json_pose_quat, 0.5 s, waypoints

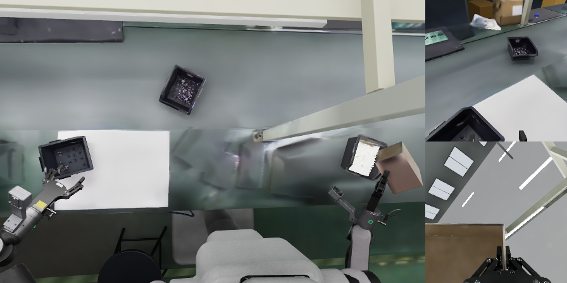R 247 -494 232, 89 -14 43, -24 65 72, 4. L 258 519 151, 69 -43 -58, -51 -86 2, 70. Camera 304 150 1016, 6 -10 -99, -2 -100 10
{"right": {"position": [0.247, -0.494, 0.232], "rotation": [0.783, 0.274, 0.460, 0.316], "gripper": 0.004}, "left": {"position": [0.258, 0.519, 0.151], "rotation": [0.132, 0.859, -0.232, 0.436], "gripper": 0.070}}

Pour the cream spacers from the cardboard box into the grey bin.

{"right": {"position": [0.242, -0.495, 0.229], "rotation": [0.788, 0.262, 0.456, 0.322], "gripper": 0.000}}
